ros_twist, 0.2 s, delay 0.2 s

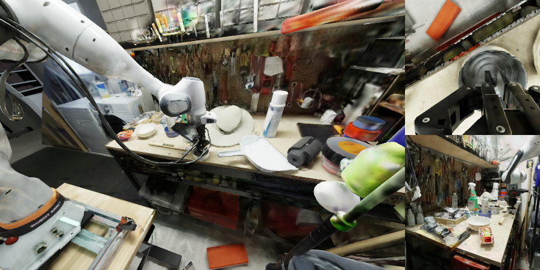R 408 -444 33, -3 0 -100, 51 86 -2, 13. Camera -24 -616 449, 78 27 -57, 28 -96 -8

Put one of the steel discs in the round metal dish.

twist: {linear: {x: 0.002, y: -0.004, z: -0.019}, angular: {x: -0.02, y: -0.01, z: 0.00}}
gripper: {position: 0.000}
